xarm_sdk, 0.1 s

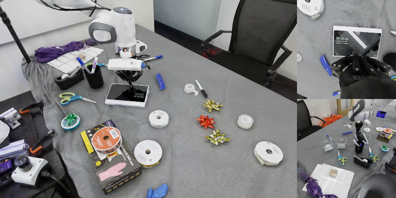R 591 -56 49, -3 0 -100, -72 69 2, 0. Camera 270 -721 611, 39 63 -67, 82 -57 -6
arm.set_servo_cartesian([591.2, -55.5, 49.4, 178.7, -1.2, -133.6])
arm.set_gripper_position(4)

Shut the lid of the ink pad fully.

arm.set_servo_cartesian([607.8, -56.9, 37.2, 179.8, -0.3, -135.7])
arm.set_gripper_position(3)
